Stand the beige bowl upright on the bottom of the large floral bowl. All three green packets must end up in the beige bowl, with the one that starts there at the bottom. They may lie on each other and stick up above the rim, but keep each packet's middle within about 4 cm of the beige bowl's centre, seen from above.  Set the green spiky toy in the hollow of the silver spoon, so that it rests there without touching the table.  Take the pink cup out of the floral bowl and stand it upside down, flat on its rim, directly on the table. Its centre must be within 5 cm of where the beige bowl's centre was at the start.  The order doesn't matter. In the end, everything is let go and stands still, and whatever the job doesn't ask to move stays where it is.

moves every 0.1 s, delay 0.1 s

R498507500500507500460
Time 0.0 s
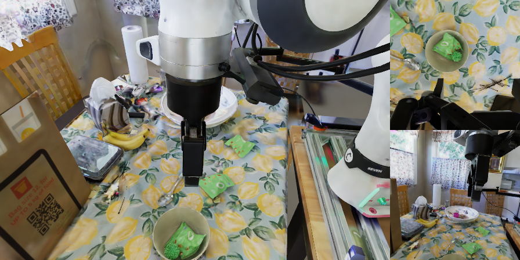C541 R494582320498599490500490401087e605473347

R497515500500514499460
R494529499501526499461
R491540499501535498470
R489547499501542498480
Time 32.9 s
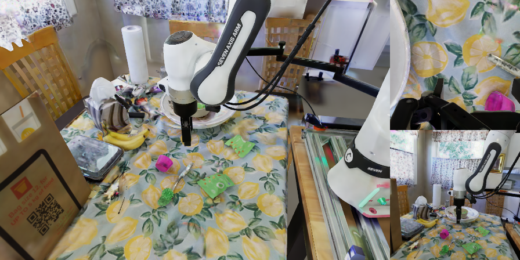C541 R491642402503600507507507400087e559489374

R561494434492458502500
R553509446495470502500
R544523456497482501500
R532533469499491501500
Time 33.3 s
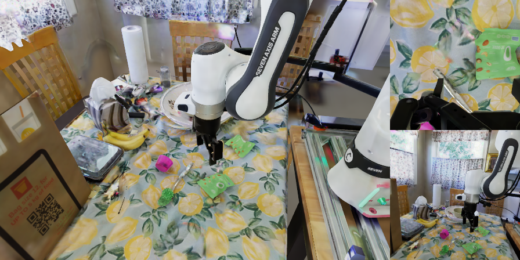C541 R505644383500600500543500410087e565484371

R522539479500496500500
R513535488
R508529494
R504518500
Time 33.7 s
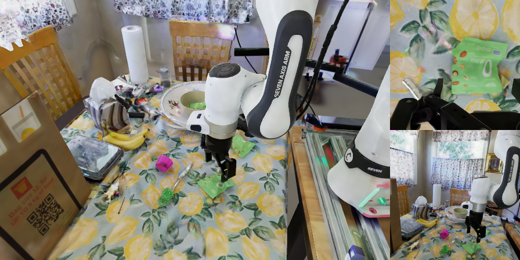C541 R512654375500600499549499413087e558488370

R501509504
R501503506
R501500506
R502499505
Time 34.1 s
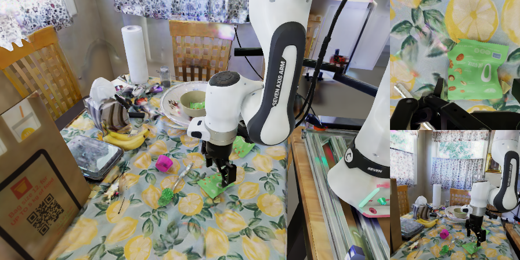C541 R512657374500600499549499413087e554491370

R502499503
R502499501
hold
hold
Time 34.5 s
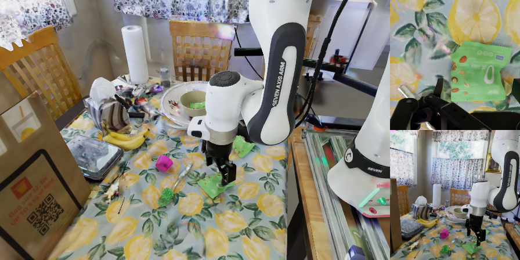C541 R512657375500600500548500412087e554491369

hold
hold
hold
hold
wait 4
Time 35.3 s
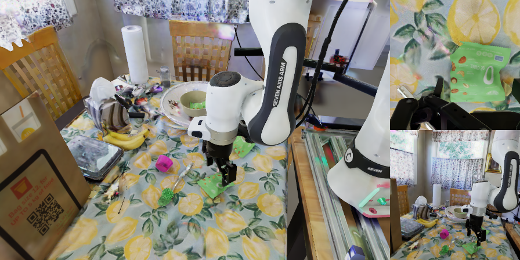C541 R512658375500600500548500412087e553491369

R500507499
R500516497
R500521496500501500500
R500526494
R499522496
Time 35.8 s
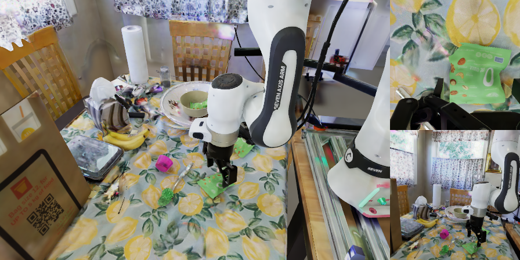C541 R513659374499600500548500412087e552493368

R497517499
R495514502
R494513503
R495515502
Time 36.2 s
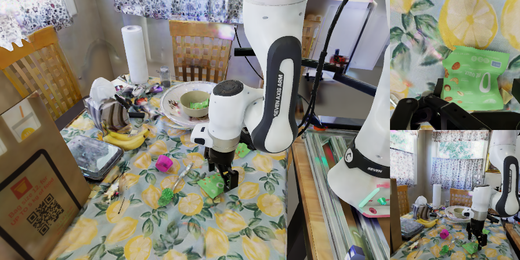C541 R514663373499600500548500412087e548495368

R495517502
R495518501
R495519501
R495519502
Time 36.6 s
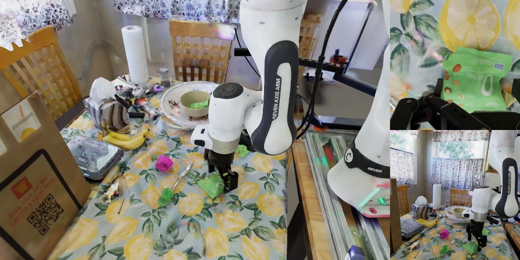C541 R514665373499600500548500412087e546497368

R495519502
R495516502
R495514502
R495511502
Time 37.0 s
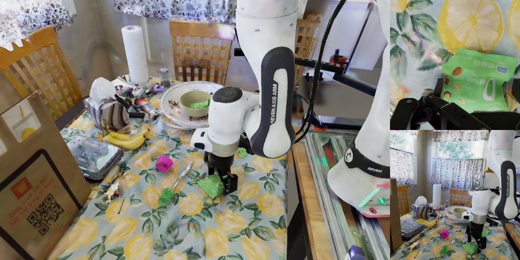C541 R514667373499600499548500412087e544499368

R495509502
R495508502500501500460
R496508502500501500460
R496508501500501500460
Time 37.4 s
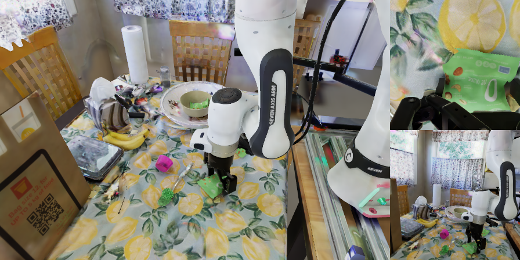C541 R513668374499600500547500412075e544500368

R499507500500500499460
R502510500500500498460
R503511501500500498460
R503511501500500498460
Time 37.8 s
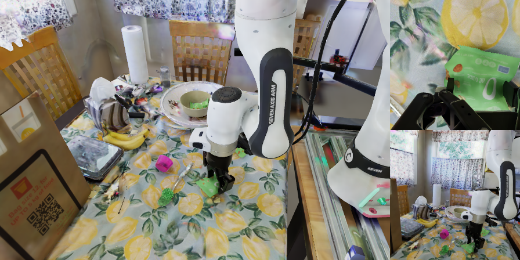C541 R512667374498600500547501412063e544500367

R503511501500500498460
R503511501500500498460
R503511501
R503511501
R503511501
R503511501
R503511501
R503511501
R504511501500500497525
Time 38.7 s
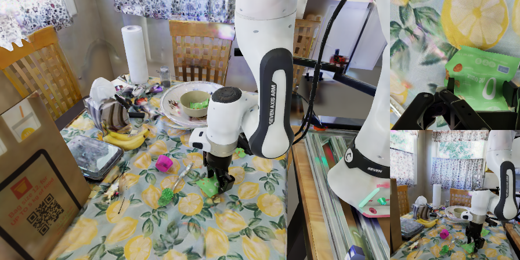C541 R512667373498600500547501412062e544500367

R504511501500500497525
R504511501500500497525
R503510501500500498519
R502498501500500498510
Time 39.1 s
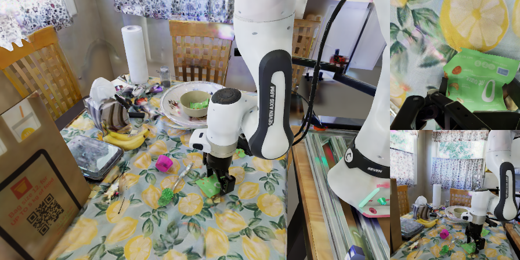C541 R512668373498600499548500412082e543501368

R501485501
R499473502500503499500
R498462502500506499500
R497459503500507500500
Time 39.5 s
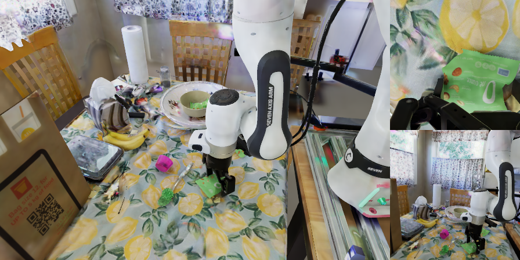C541 R512668374500600500547500412087e544500368

R498459503500508501500
R503467501500506501500
R506475499500504500500
R508482497
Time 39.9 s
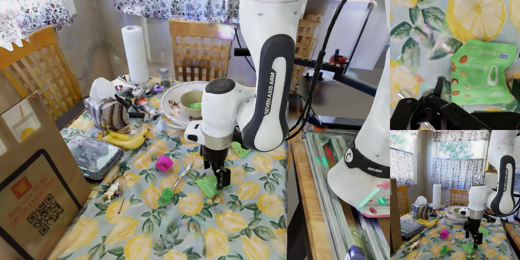C541 R509662375500600500541500409087e549495369

R507485496
R506486497
R506485497
R504486499
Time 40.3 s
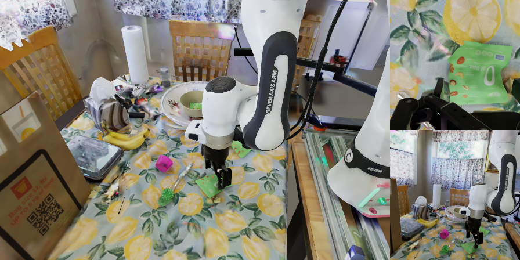C541 R511660374501600500540500408087e551493369

R502488500
R501491501
R500496501
hold
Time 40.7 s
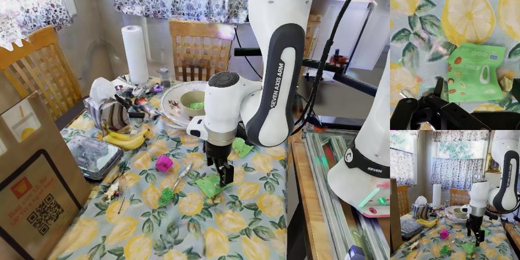C541 R512657374500600500539500408087e554491368

R499502500
R499503500
R499503500
R499503500
R499503500
R499503500
R499503500
R499503500
R498513500500498500500
R497522500500497500500
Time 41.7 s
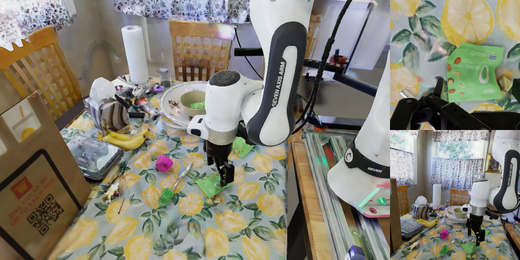C541 R512657374500600500539500408087e554491368

R496526501500496501500
R494528502500496501500
R494521503500496501500
R494513503501497502500
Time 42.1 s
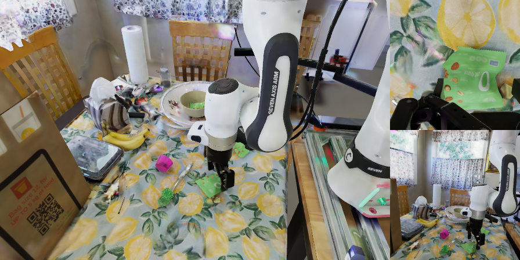C541 R513663374501600499540498409087e549495369

R493509504501497502500
R494507504501497502500
R494508503501497502500
R495509503501497502500
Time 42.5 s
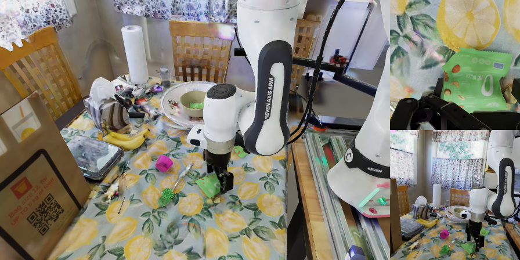C541 R512666374502600499541498409087e546498370

R496511503501497502500
R496512503501498502500
R496512503501498502500
R495512504501498502500
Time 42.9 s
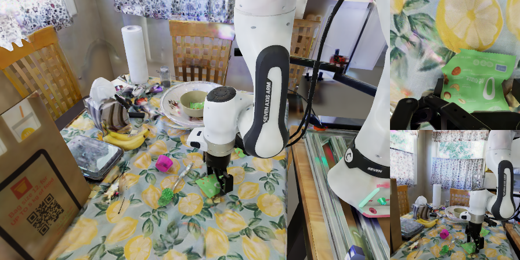C541 R512668374502600498541498409087e544500370

R495509504502498502500
R495507503502498502500
R495507503501498502500
R496506503
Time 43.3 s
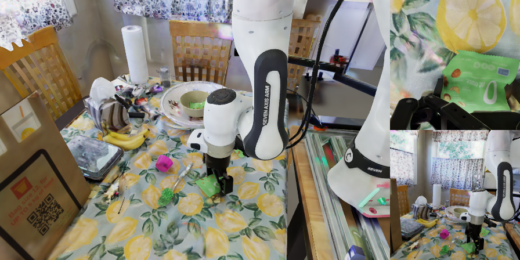C541 R512669374501600499542498409087e543501369

R496506503501499502460
R496506503501499502460
R497507501501498501460
R500507498500498500460e492509498
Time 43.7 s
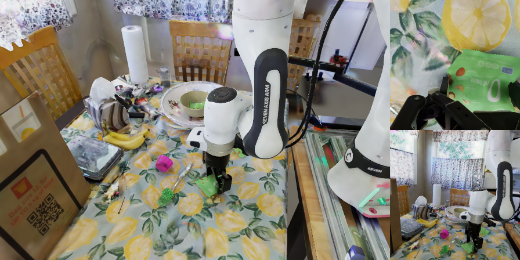C541 R511668375499600499541500409073e544500369

R501508498500498500460
R503509499500499499460
R504511500500499499460
R504511501500499499460
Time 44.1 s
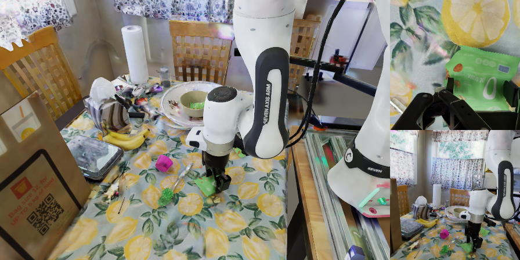C541 R510667374499600500542500409063e544500368

R504511501500499499460
R504511501500499499460
R504511501
R504511501
R504511501
R504511501
R504511501
R503506502500501499525
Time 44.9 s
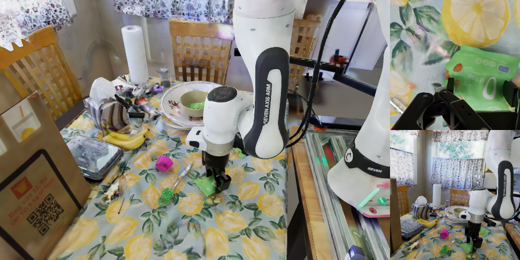C541 R510667374499600500542500409063e544500368

R502501503500502499525
R501497503500504499525
R500493504500505499518
R499492503500504499509
